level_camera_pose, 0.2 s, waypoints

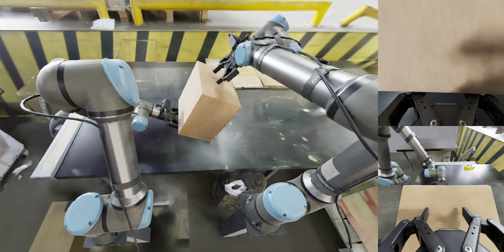R 136 410 641, -70 71 -4, -5 0 100, 88. L -9 714 631, 89 45 5, 6 -1 -100, 88. Camera 760, 2 77 63, 100 -2 0
R534602410430571496495500600088 L498679408589545505506499400088

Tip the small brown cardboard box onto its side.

R538603410430571496495501600088 L496681408589546505506500400088
